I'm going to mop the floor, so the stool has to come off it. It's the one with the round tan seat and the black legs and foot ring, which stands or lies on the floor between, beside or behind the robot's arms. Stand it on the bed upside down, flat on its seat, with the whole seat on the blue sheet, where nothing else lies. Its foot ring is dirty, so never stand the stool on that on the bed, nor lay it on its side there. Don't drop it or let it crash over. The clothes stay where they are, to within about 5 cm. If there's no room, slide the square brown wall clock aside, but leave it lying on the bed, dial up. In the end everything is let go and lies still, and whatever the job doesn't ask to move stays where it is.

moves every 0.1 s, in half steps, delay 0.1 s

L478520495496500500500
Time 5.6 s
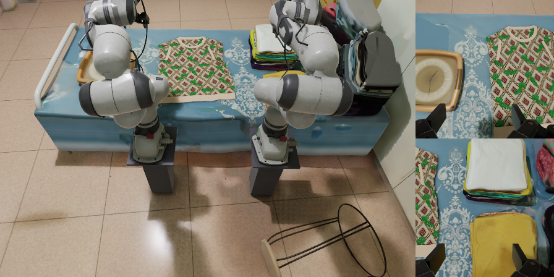C554 R595698545501590544600499499089e580647396 L417689550501586551600498500088e433649398

L455538491492500501500
L462534494494500500500
L464528496494502500500
L457536493492502501500
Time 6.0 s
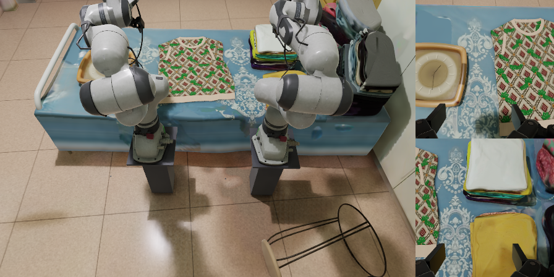C554 R595698545501590544600499499089e580647396 L410695548501588547600499500088e434647400

L445548489490500499500
L447546493492500501500
L449544491492502503500
L447544491492502501500
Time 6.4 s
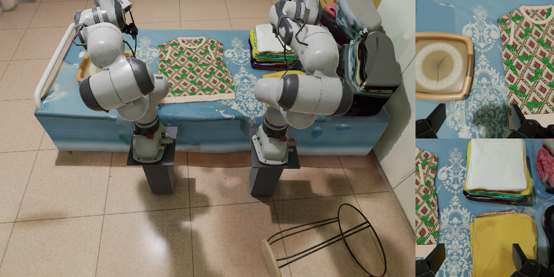C554 R595698545501590544600499499089e580647396 L400704546501591541600499500088e434644403

L447546491492500501500
L447546493490500501500
L449546493490500501500
L449546493492502501500
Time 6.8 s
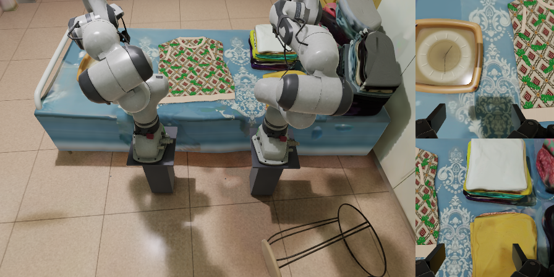C554 R595698545501590544600499499089e580647396 L389714544501594535600499500088e433638410

L449548491492502501500
L451548491492500501500
L451548493492500501500
L451550493492500501500
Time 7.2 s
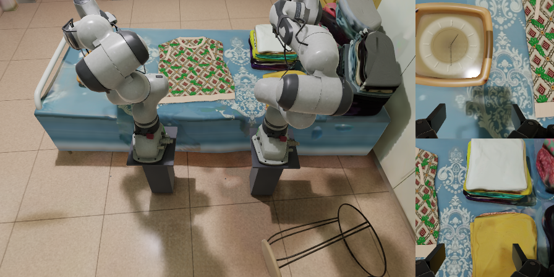C554 R595698545501590544600499499089e580647396 L379724542501596529600499499088e430632418

L451552493492502501500
L454552495492502501500
L456552495492500501500
L456552495492500501500
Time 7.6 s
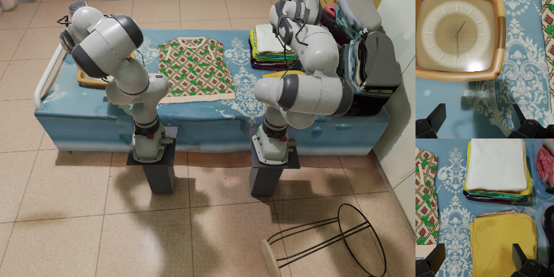C554 R595698545501590544600499499089e580647396 L370735540501597523600499499088e426627429

L458554495494502500500
L458556495494502500500
L460554495494500500500
L462554496494500500500
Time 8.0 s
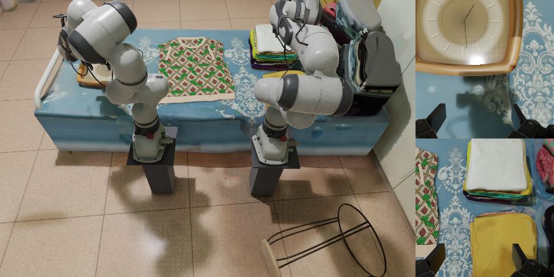C554 R595698545501590544600499499089e580647396 L361746538501598517600499498088e421623442

L462554496494500500500
L462554496494500500500
L478532499
L482524501498502500500
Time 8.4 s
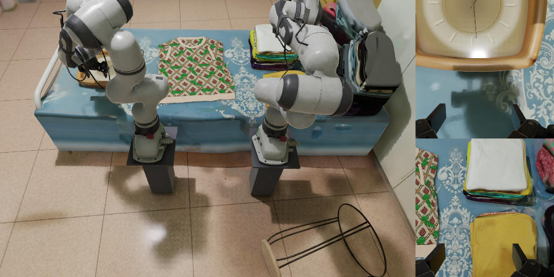C554 R595698545501590544600499499089e580647396 L354756537500599513600500499088e416622455

L484522497498502498500
L480530495
L484524503496500500500
L488516501
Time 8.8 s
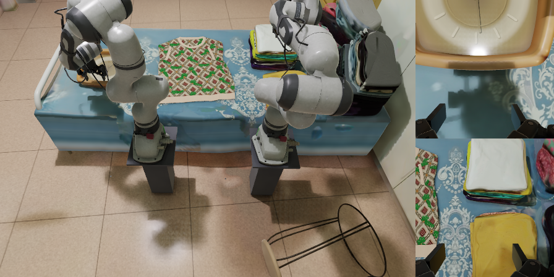C554 R595698545501590544600499499089e580647396 L350762536501599511600499498088e414622463

L490512499
L492512499
L492514499
L490514501498500500500
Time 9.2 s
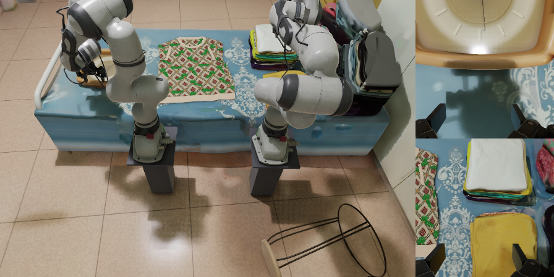C554 R595698545501590544600499499089e580647396 L348764536501599510600499498088e414623468

L492510501
L494506502
L498502500
hold
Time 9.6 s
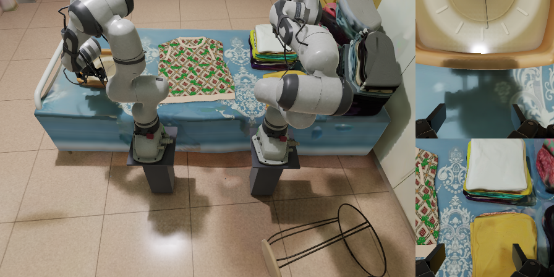C554 R595698545501590544600499499089e580647396 L347766536501600509600499498088e414623472

hold
hold
L500522504
L502544506
L501558510
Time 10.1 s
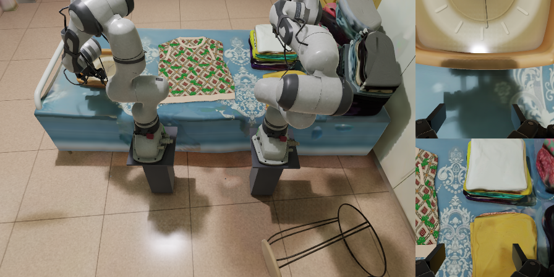C554 R595698545501590544600499499089e580647396 L347769536501600509600499498088e414624475

L501554514
L499548514
L499550512
L500542528
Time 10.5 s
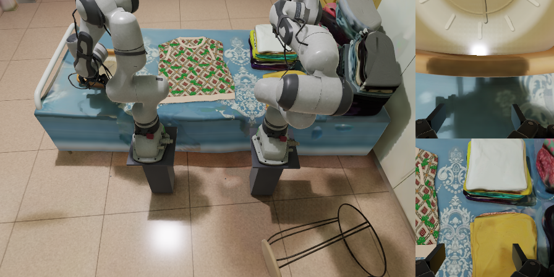C554 R595698545501590544600499499089e580647396 L347780538501600509600499498088e414628491

L501530542
L499512554
L501504550
L501498552
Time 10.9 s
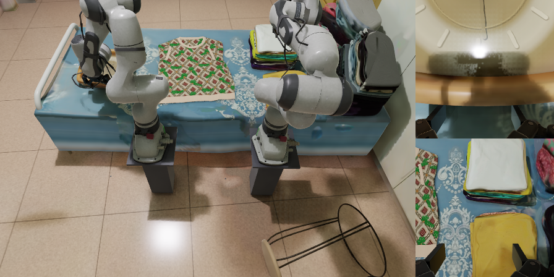C554 R595698545501590544600499499089e580647396 L347785546500600509600500498088e413633500

L500500500
L500500500
L499500478
L500494502
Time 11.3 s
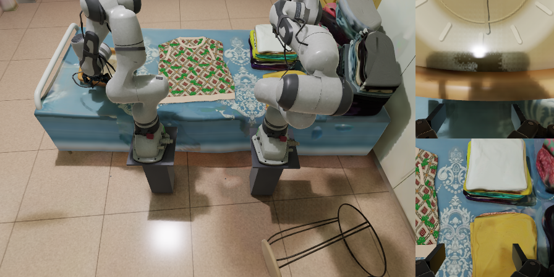C554 R595698545501590544600499499089e580647396 L347785547501600509600500498088e413634501

L504500506
L502502498
hold
hold
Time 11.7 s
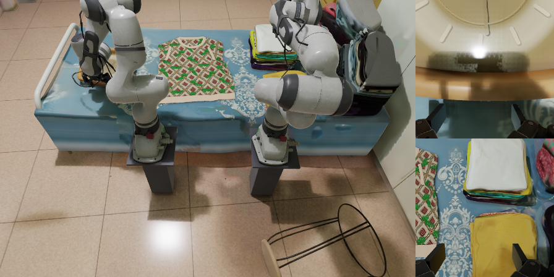C554 R595698545501590544600499499089e580647396 L347785547501600509600499498088e413633500

hold
L502500504
L505500510
L503500512
L501502512
L499502510
L501502512
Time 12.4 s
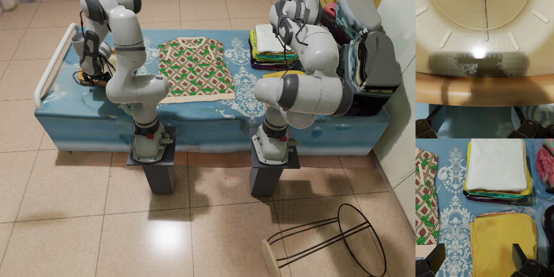C554 R595698545501590544600499499089e580647396 L348785549501600509600500498088e413633501

L501500512
L501502512
L501502520
L502502524
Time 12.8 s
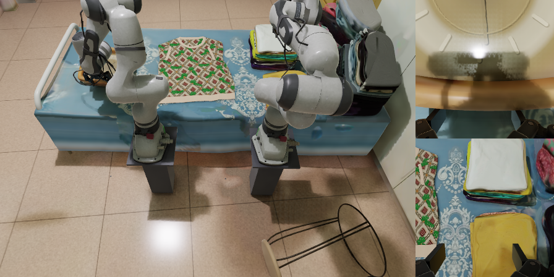C554 R595698545501590544600499499089e580647396 L348785551501600509600499498088e413634501

L502502530
L500502530
L500502536
L502504538
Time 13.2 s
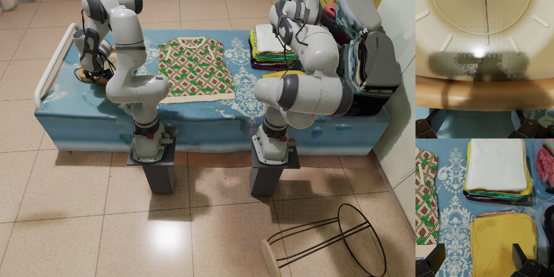C554 R595698545501590544600499499089e580647396 L348785556501600509600499498089e414635503

L500500500
L500500500
L499500486
L500496500
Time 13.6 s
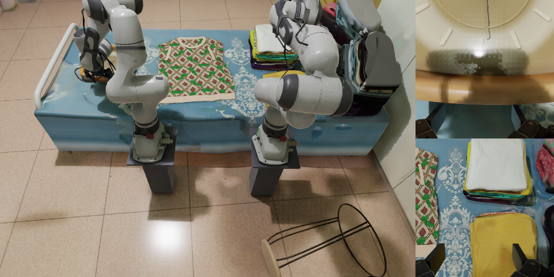C554 R595698545501590544600499499089e580647396 L348785557501600509600499498089e414636504

hold
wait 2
L502508498512500499500
L500516496524500498500
L499520492530500500500
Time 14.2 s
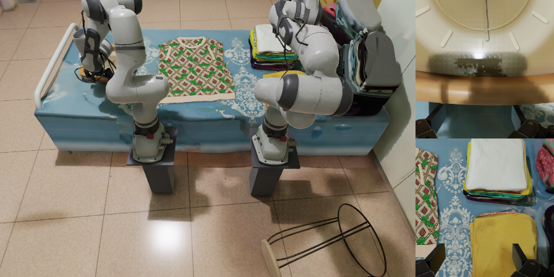C554 R595698545501590544600499499089e580647396 L348785557501599514600499498089e412635503

L500520498530500500500
L503510512518502501500
L499504512506502502500
L499498516
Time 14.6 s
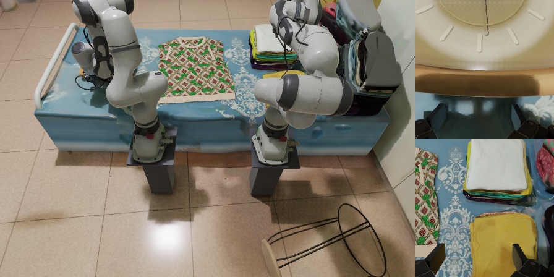C554 R595698545501590544600499499089e580647396 L348788557502596530600499497089e406636500

L499500512
L499502510
L497500516
L499500522
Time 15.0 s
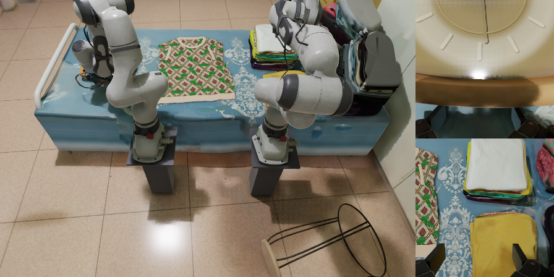C554 R595698545501590544600499499089e580647396 L348788559502596529600499497089e406636501

L499500522
L498498528
L498498530
L498498532
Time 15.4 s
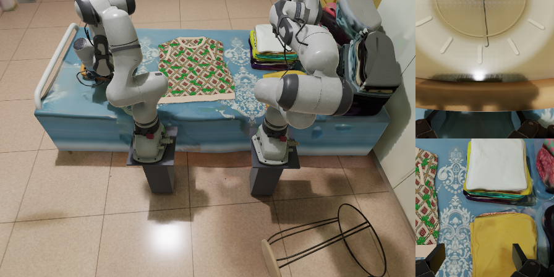C554 R595698545501590544600499499089e580647396 L348788564501596529600499497089e406637503

L498498532
L498498534
L498498534
L498498536
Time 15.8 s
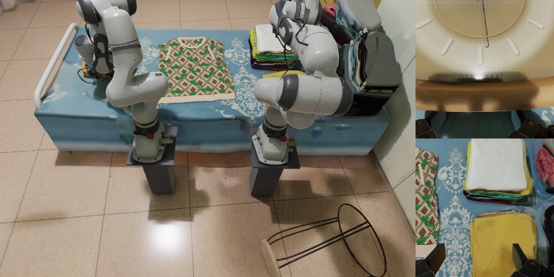C554 R595698545501590544600499499089e580647396 L349788570501596529600499497089e407639506

L498496536
L498496536
L498498534
L500498536
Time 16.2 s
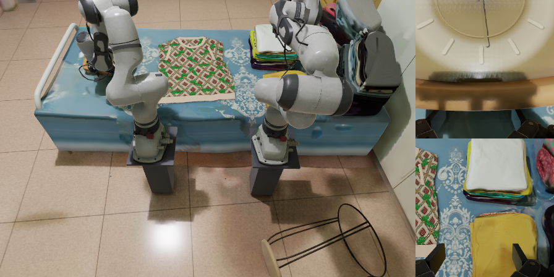C554 R595698545501590544600499499089e580647396 L349787576501596529600499497089e408640508

L500498536
L498498536
L498498534
L498498534
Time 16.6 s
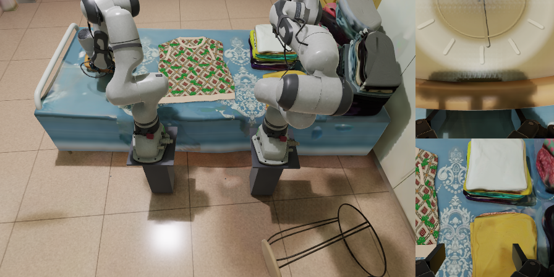C554 R595698545501590544600499499089e580647396 L349787583501596529600499497089e408642511

L500496534
L498496532
L498498528
L498498524
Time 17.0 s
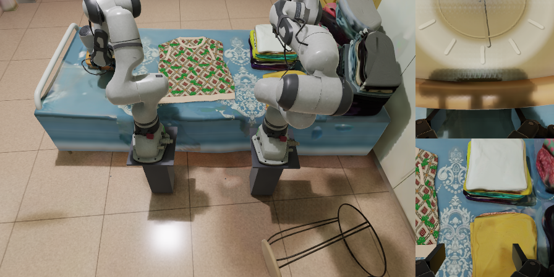C554 R595698545501590544600499499089e580647396 L349787589501596529600499497089e409644513

L499498522
L498492500
L499486480
L498456462
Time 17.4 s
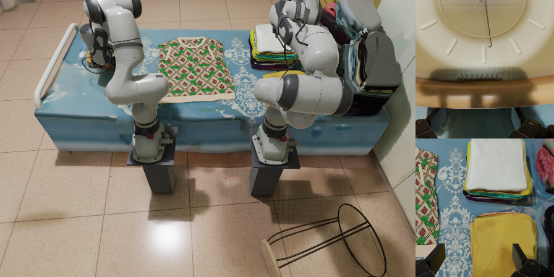C554 R595698545501590544600499499089e580647396 L349786591501596529600499497089e409644513

L501432458
L502408464
L504402470
L503442484
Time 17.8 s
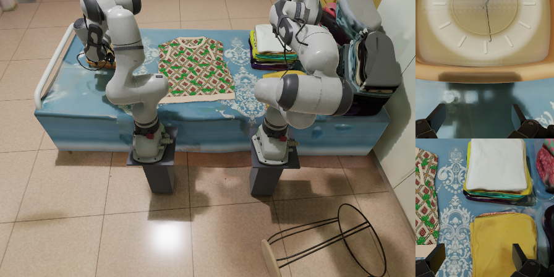C554 R595698545501590544600499499089e580647396 L348771583501595530600500497089e412635503

L504484494
L498514498
L498506504
L498496504
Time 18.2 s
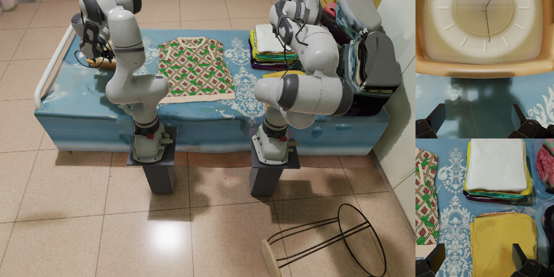C554 R595698545501590544600499499089e580647396 L349767582501596529600500497089e414632498

hold
hold
hold
hold
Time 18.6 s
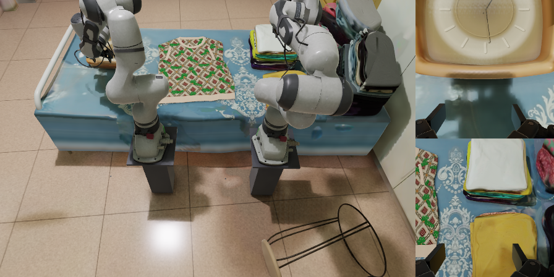C554 R595698545501590544600499499089e580647396 L348766582501596529600499497089e414632497

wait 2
R524516496496504506500 L483488481500494500500
R548534493495510514500 L465476460500488500500
R542530495497506510500 L472478464500492500500
R538526494497506508500 L478478463500494500500
R541532487495510512500 L471478462500490500500
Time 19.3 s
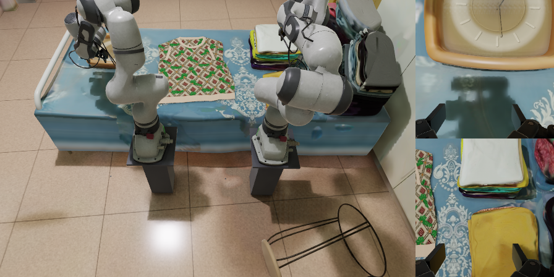C554 R602703544497591542600506494089e580645398 L343762576500595530600499503089e413630493

R557542484495510516500 L461472448498488500500
R553540485497510514500 L466466446498490500500
R549538481497510514500 L469470448498488500500
R551540479497510514500 L468472446500488500500
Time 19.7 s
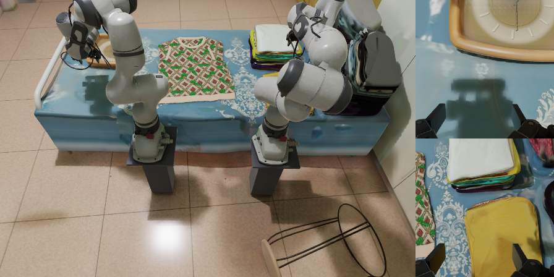C554 R612711540490592539598517486089e580643400 L335757567497596530599499511089e413627487

R551540477499512514500 L468470444500488500500
R548540475499512514500 L470468444500488500500
R548540473499512512500 L472470444498488500500
R548540471499512512500 L472470442498488500500
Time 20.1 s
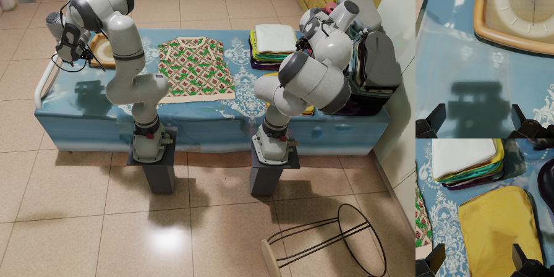C554 R622719534484591539593527476089e579641403 L328750556494595530598499520089e413625478

R544540469499512512500 L474468442498488500500
R544540465499512514500 L476470443500488500500
R544538463501512512500 L478470441500486500500
R542538463501514512500 L480470441500486500500
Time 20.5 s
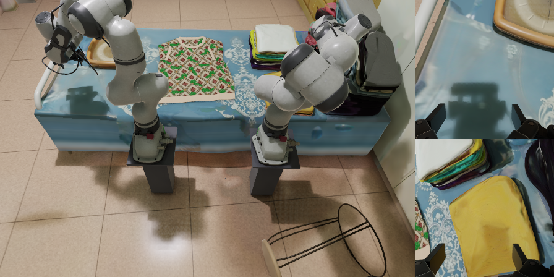C554 R632727527479589540588535467089e580639405 L322744544491595529596500529089e414623468

R540538461501514512500 L482470441498488500500
R537540460501514510500 L482468439500488498500
R537540458501514510500 L482470439500488498500
R535538456501514510500 L484470441500488500500
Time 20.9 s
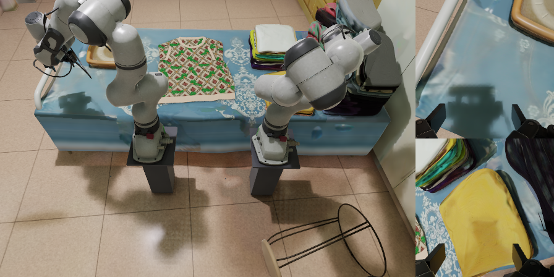C554 R640735519476587542580542458089e580637407 L317737532489595528592499538089e416622459

R533538454503514508500 L488470441498486500500
R533536452503516508500 L490470439498486500500
R529536450503516508500 L490468439498488500500
R527536448502514506500 L492468438500488500500
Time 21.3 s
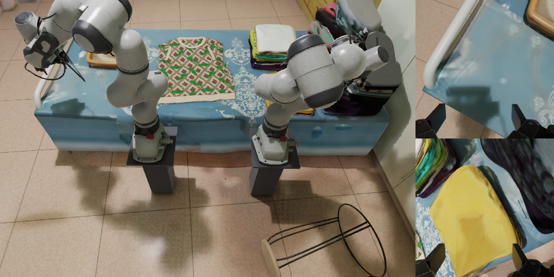C554 R646742511475585546573547451089e580636408 L314731521487595527589499546089e419622451

R525536448502516506500 L494470440500486500500
R525538446500516506500 L494470440500486500500
R522536444502516506500 L496470440498488500500
R520536445502516504500 L498468438498488500500
